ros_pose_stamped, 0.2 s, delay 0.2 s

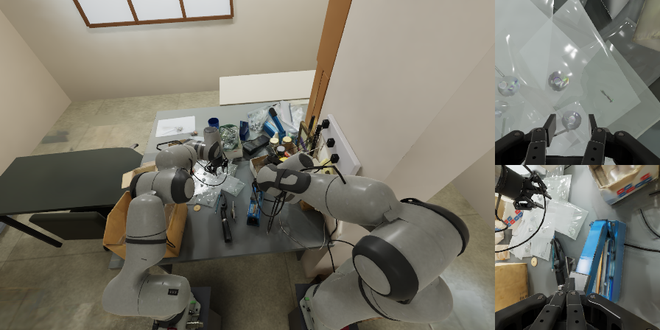R 445 -56 225, 24 46 -85, -8 -87 -49, 0. L 710 175 34, -1 0 -100, 51 -86 0, 46. Camera -114 -21 1082, 64 1 -77, -2 -100 -3
right_pose: {position: {x: 0.4453, y: -0.0558, z: 0.2245}, orientation: {x: -0.960, y: 0.069, z: -0.108, w: 0.248}}
right_gripper: {position: 0.0001}
left_pose: {position: {x: 0.7097, y: 0.1748, z: 0.0343}, orientation: {x: -0.964, y: -0.265, z: 0.004, w: 0.001}}
left_gripper: {position: 0.0458}

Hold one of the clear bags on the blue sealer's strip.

right_pose: {position: {x: 0.4456, y: -0.0556, z: 0.2246}, orientation: {x: -0.960, y: 0.069, z: -0.108, w: 0.248}}
right_gripper: {position: 0.0000}
left_pose: {position: {x: 0.7105, y: 0.1754, z: 0.0260}, orientation: {x: -0.965, y: -0.264, z: 0.001, w: 0.001}}
left_gripper: {position: 0.0464}
